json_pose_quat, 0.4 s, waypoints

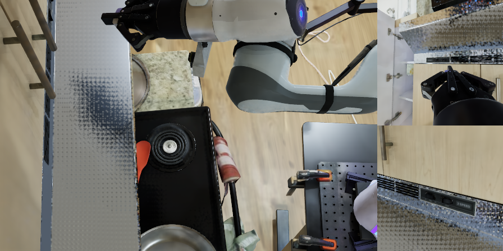R 705 -132 973, 91 -19 -37, 20 98 1, 0. Camera 544 424 1781, 1 -40 -92, -100 -3 0
{"arm": {"position": [0.705, -0.132, 0.973], "rotation": [0.560, 0.087, 0.822, -0.055], "gripper": 0.000}}

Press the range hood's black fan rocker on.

{"arm": {"position": [0.710, -0.136, 0.974], "rotation": [0.557, 0.081, 0.825, -0.058]}}
